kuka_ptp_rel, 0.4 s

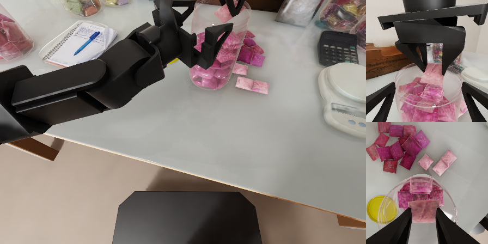R joints -119 12 121 -78 78 -56 -79, 566 -67 195, 9 -25 -96, -92 -39 2, 32. L joints 53 -33 -72 121 54 30 -8, 543 -24 183, 65 -76 10, -76 -65 0, 97. Torso joints 180. Base. Camera 216 24 357, 49 0 -87, 0 -100 1

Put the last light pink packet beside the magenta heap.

R: PTP_REL {A1 -4.58, A2 -1.48, A3 2.68, A4 2.43, A5 -4.31, A6 -2.77, A7 0.21}
R: GRIP(21.4)
L: GRIP(95.1)
